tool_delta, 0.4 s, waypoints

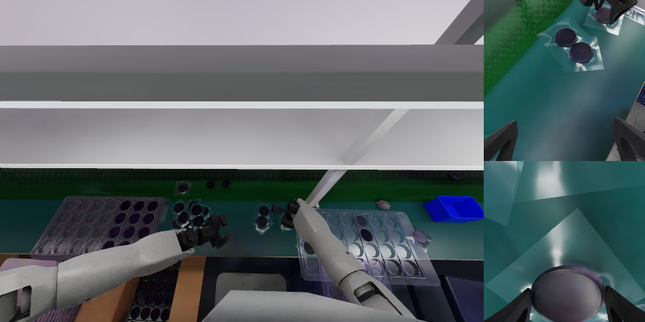R 253 991 267, -1 100 0, 44 0 90, 63. L -79 818 188, 60 70 40, 56 0 -83, 84. Base. Camera 1012, 0 83 56, 100 1 0

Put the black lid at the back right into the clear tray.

R501496454499500501488 L500500500500500500501 B500500500
